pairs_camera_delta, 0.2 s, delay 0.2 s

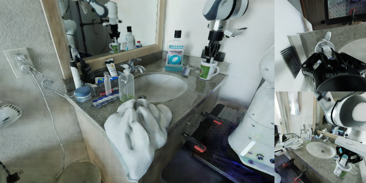R 441 -191 839, 1 88 48, -80 30 -52, 34. Camera 380, -1 -87 -50

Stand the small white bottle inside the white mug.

position x=+4 y=+2 z=+8 rotation rx=+1.0 ry=-0.3 rz=-0.3 grip=+15
